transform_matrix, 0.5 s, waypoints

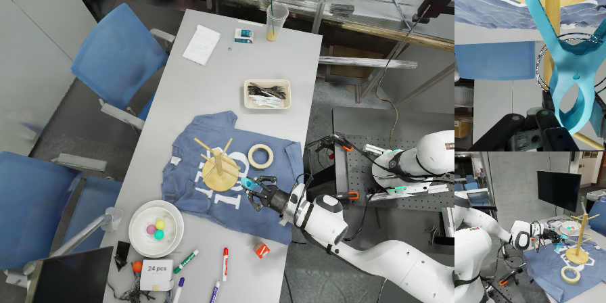R 583 101 180, 81 -45 -37, 47 88 -3, 33. Camera 646 235 1059, 2 -27 -96, -100 -8 0
matrix: -0.336 0.473 0.815 0.583 0.153 0.881 -0.448 0.101 -0.929 -0.026 -0.368 0.180; gripper: 0.033

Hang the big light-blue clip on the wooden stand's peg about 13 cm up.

matrix: -0.292 0.476 0.830 0.603 0.141 0.879 -0.455 0.087 -0.946 -0.016 -0.324 0.175; gripper: 0.000
